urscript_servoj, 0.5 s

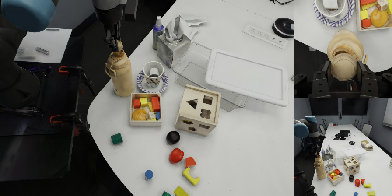R joints -188 -100 133 -123 -90 2, 373 86 308, 0 0 -100, -16 -99 0, 36. Camera 446 -373 791, 3 45 -89, 100 -7 0
servoj([-3.2736, -1.7373, 2.3146, -2.1475, -1.5694, 0.0263])
rq_move(146)

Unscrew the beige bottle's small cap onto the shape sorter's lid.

servoj([-3.2996, -1.6636, 2.2586, -2.1667, -1.5680, -0.1425])
rq_move(255)
